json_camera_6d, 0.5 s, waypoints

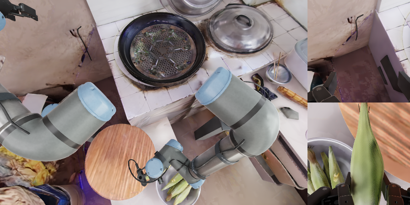R 18 414 914, 5 46 89, -43 -79 44, 43. L -542 -356 649, -4 -15 99, 100 -3 3, 88. Camera 1221, 0 -37 -93
{"right": {"position": [0.018, 0.414, 0.914], "rotation": [-0.903, 0.401, -0.154, -0.426, -0.792, 0.436], "gripper": 0.043}, "left": {"position": [-0.542, -0.356, 0.649], "rotation": [-0.023, -0.989, -0.146, 0.999, -0.028, 0.032], "gripper": 0.088}}

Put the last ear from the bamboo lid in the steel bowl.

{"right": {"position": [0.120, 0.424, 0.893], "rotation": [-0.829, 0.522, -0.200, -0.550, -0.701, 0.454], "gripper": 0.002}, "left": {"position": [-0.542, -0.356, 0.649], "rotation": [-0.023, -0.989, -0.146, 0.999, -0.028, 0.032], "gripper": 0.088}}
